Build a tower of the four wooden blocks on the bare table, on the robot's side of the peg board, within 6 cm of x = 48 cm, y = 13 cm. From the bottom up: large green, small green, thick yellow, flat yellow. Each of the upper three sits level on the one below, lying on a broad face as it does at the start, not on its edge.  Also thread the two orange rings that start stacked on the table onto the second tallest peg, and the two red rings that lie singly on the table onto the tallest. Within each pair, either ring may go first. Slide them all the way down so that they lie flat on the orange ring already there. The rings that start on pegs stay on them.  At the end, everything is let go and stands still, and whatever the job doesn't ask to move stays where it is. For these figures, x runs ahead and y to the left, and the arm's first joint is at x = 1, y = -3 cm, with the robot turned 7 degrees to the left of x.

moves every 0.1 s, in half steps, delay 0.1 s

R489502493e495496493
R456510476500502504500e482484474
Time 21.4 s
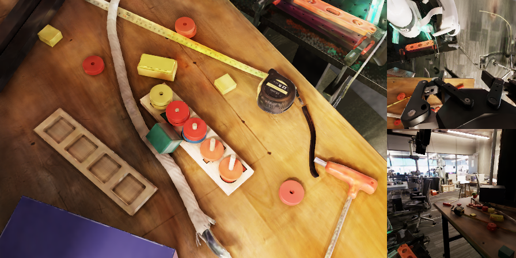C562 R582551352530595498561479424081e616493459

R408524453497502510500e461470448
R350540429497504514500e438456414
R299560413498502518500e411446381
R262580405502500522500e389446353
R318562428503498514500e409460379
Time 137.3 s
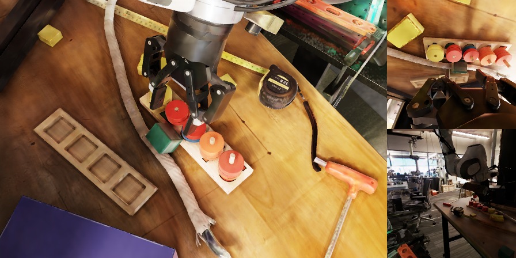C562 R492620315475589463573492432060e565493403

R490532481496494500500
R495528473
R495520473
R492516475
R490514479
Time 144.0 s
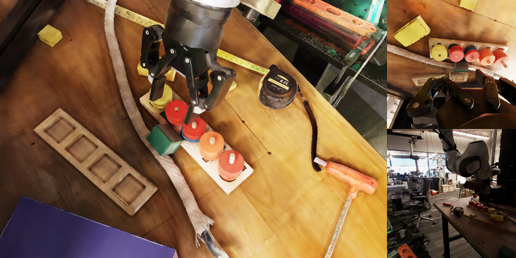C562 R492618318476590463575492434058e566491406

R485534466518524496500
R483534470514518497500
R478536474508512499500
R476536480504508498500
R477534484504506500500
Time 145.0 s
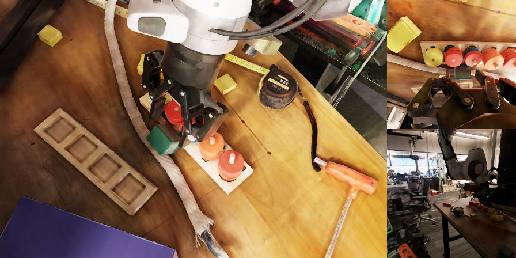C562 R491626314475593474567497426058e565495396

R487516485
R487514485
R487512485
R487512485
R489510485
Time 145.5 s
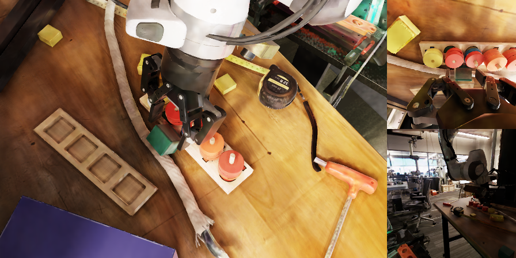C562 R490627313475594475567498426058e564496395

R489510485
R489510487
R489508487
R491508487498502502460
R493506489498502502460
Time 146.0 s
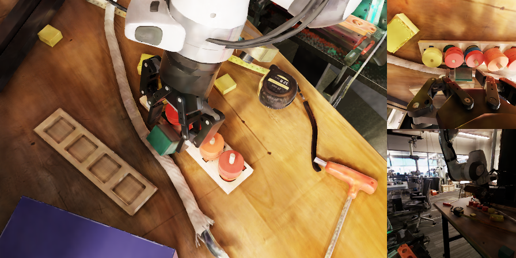C562 R490628312475594475567498426057e564497395

R495504493498502500460
R498502498498500500460
R500500500498500500462
R500500502500500500462
R502500502500500500462
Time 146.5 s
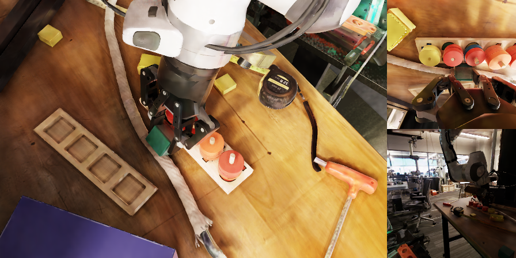C562 R489628311474593475566498425038e563497394

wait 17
R502470502502500496490
R502442502505500492490
R506410505516500483490
R508382503525498472490
R524386502531498467490
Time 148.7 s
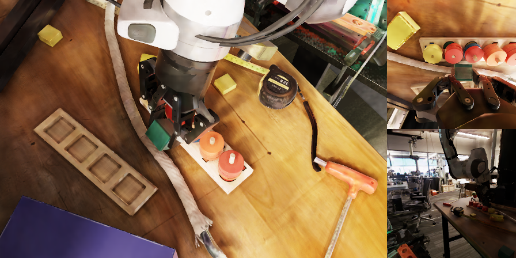C562 R489624313478595479565498424038e564496396

R542402500532496463490
R568450500530494463490
R586488500528494460490
R577508497521494468490
R579518493521496468490
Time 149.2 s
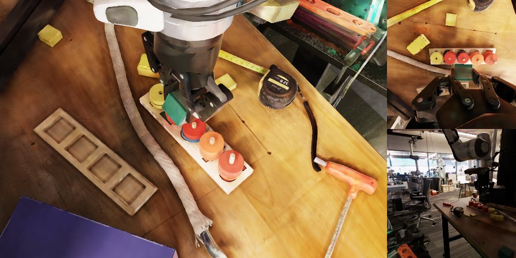C562 R498611316496600499565501424038e568493400

R583524494521496468490
R581522490519498470490
R588522488519498470490
R591522489521500470490
R588520488521500470490
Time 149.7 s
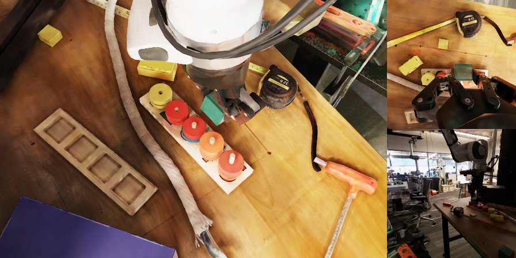C562 R512617320512599513566502425038e567494397

R576524485519500474490
R562524484514502475490
R552524483512502477490
R544518482510502481490
R538514480510502483490
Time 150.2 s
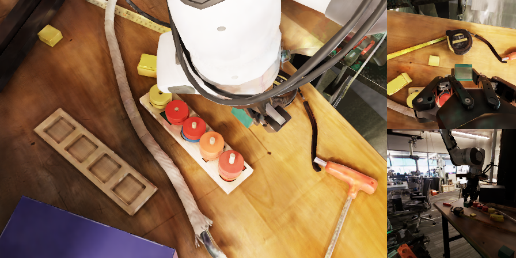C562 R522623322523595523567502426038e565497392

R532504477505502486490
R526502476503502488490
R522502476501502490490
R520504478501502490490
R520506478501502492490
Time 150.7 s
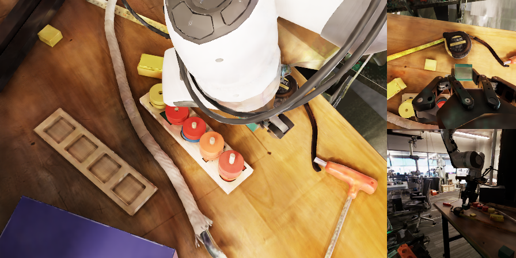C562 R525627322526593526567502426038e563499390

R520508476501502492490
R519504474499502492490
R517500473499502494490
R515496471499502494490
R515494471497502494490
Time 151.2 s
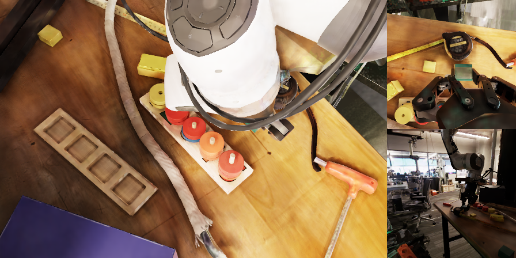C562 R526629323527592527567503426038e563500389

R515494471497502494490
R515494471497502494490
R510494477
R507496487
R502498498
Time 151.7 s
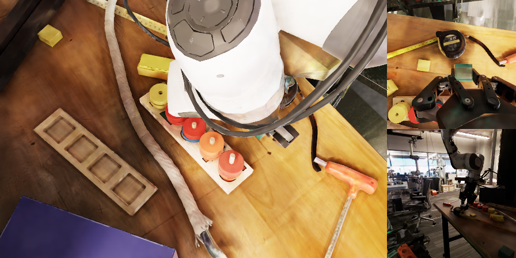C562 R527628319529592525566500425038e563501388

R500498504
R497498506
R497498506
hold
hold
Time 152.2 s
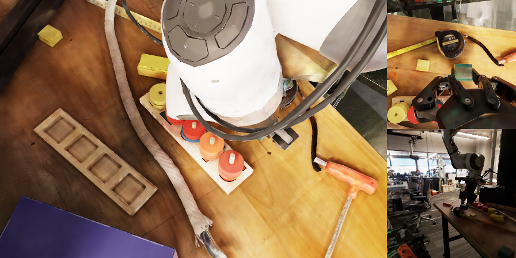C562 R527628319530592526566500425038e563501387

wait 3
R502502500
R500504500
R500506500
R500508500
R500510500
R500510500
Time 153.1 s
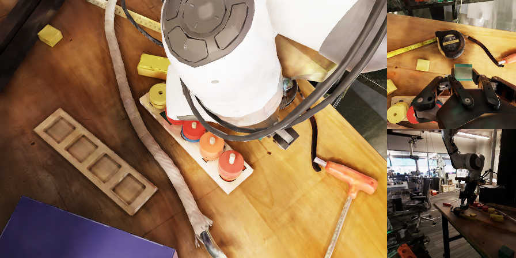C562 R527628319530592526566500425038e563501387

R500510500
R498510500
R498510498
R498510498
R498510498
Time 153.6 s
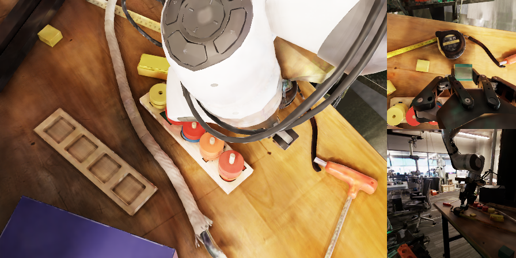C562 R528629320530592527566500425038e562502387

R498510498
R498508498
R498508496
R498506496
R496506496
R496506496
R496506496
R496506496
R498504498
hold
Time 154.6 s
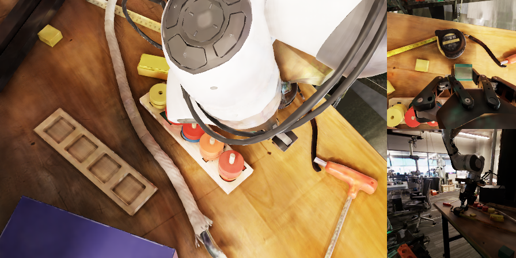C562 R528630320530592526566500425037e562502387

hold
R500502500500500502517
R500502500500500502517
R500502500500500502517
R502502504500500502511
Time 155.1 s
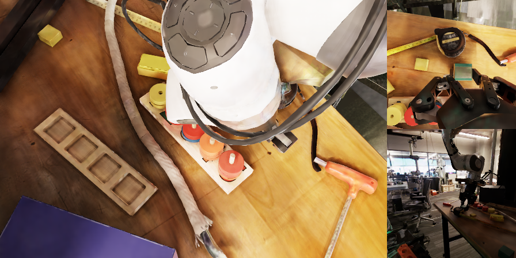C562 R527630319529592526566500425047e562502387

R501500506
R501498506
R501496506
R502494504
R500494504
R500494502
R500494504
R500494504
R494466499
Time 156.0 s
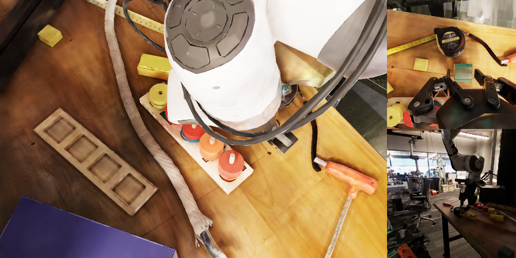C562 R527631319529592525566500425054e562502387

R488438495500500502500
R480428520497500506500
R477428550495498508500
R475438572495498508500
R477460594495496508500
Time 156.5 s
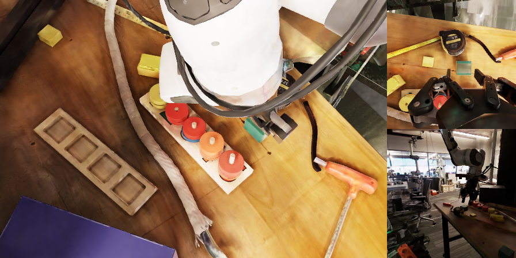C562 R524622320526594522566500424054e565498392

R474480602493496507500
R470496604493494507500
R478502578493494505500
R477504576493494507500
R474502578493494507500
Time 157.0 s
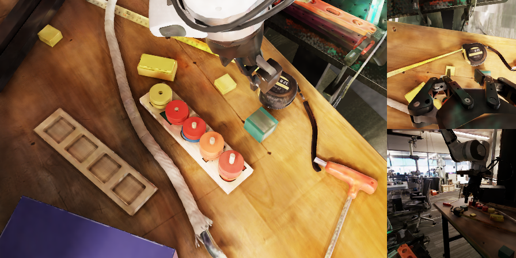C562 R520618337522596519566500424054e570491403

R470502588493494509500
R475500570493496507500
R473498572493496507500
R473496576493494507500
R468498587493494509500
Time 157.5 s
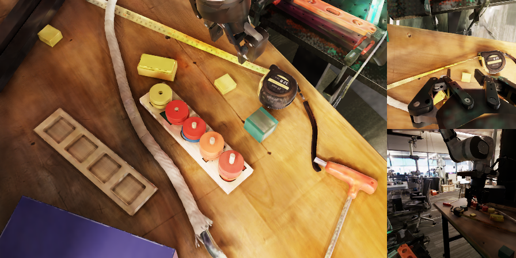C562 R516619350518597516566500425054e574488411

R471498570493494507500
R471496574493494507500
R469496575493494509500
R466496587493494509500
R471496570493496507500
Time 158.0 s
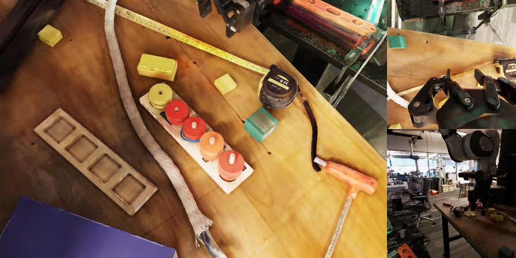C562 R511620364514598512566499425054e577485418

R471496574493496509500
R467496575493494509500
R464496587493494511500
R469494569495494508500
R469494573495494510500
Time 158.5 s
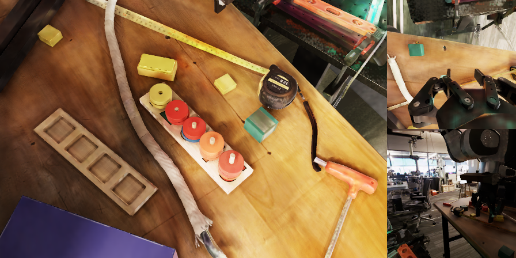C562 R507620378510599508567499425054e581484425

R465494575495494510500
R460496587493494511500
R467494571495496508500
R467494569495496508500
R470492561497494508500
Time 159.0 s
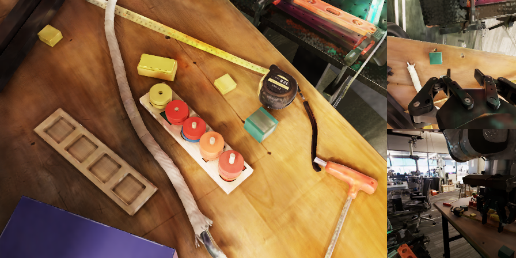C562 R503621391506600504567498426054e584484430

R468494559497494508500
R471494555497494508500
R471494549497496508500
R476494540499496506500
R477494534499496506500
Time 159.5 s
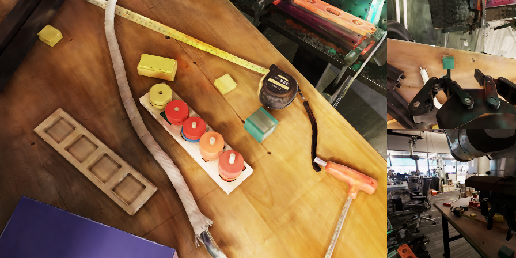C562 R500621399504600501567498426054e586484433

R479494530501496506500
R477494530501496506500
R477494532501496506500
R477492534500496504500
R477492532500496504500
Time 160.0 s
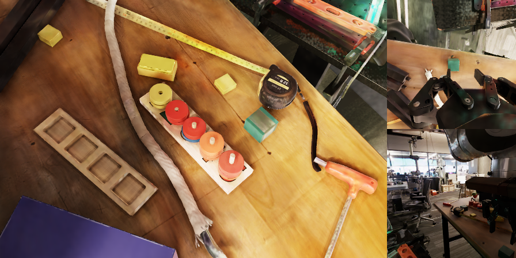C562 R499621403502600500567499426054e586484434

R479492526502496504500
R482492518
R485494515
R483494514
R483494514
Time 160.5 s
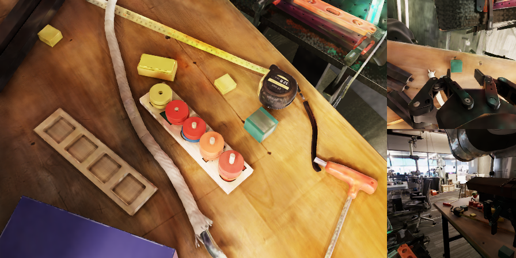C562 R498621405502600499568499426054e586484435

R485494511
R489494507
R492496501
R494496499
R494498497
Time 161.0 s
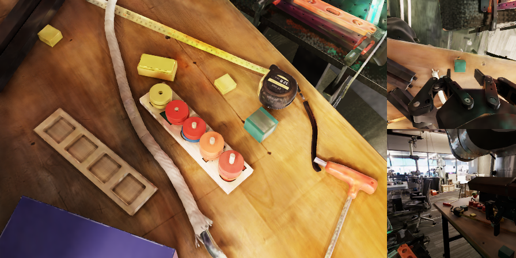C562 R497620406500600500569500427054e587484435

R496500500
hold
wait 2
R502520500
R502534500500498498500
R502542500
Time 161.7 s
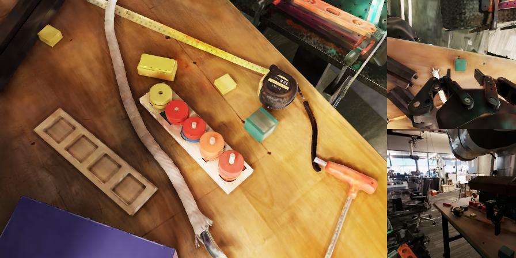C562 R496620406500600500569500428054e586484434

R502546500
R502544498
R502538496
R505532494
R505528492
